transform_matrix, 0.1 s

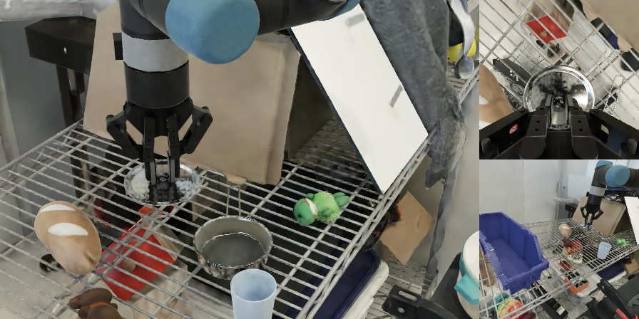R 697 -124 90, 3 1 -100, -65 -76 -2, 16. Camera 210 364 558, 50 -67 -55, -80 -60 0
matrix: 0.757 -0.652 0.029 0.697 -0.653 -0.758 0.005 -0.124 0.019 -0.023 -1.000 0.090; gripper: 0.016

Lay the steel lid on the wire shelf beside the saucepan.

matrix: 0.758 -0.653 -0.002 0.729 -0.653 -0.758 0.000 -0.125 -0.002 0.001 -1.000 0.047; gripper: 0.000
